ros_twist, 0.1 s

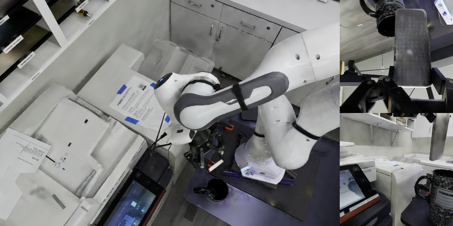R 149 178 226, -67 25 -70, -49 -86 17, 58. Camera 199 413 1020, 19 -38 -90, -89 -45 0

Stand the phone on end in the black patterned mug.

twist: {linear: {x: -0.033, y: 0.017, z: -0.001}, angular: {x: 0.11, y: 0.01, z: 0.13}}
gripper: {position: 0.018}
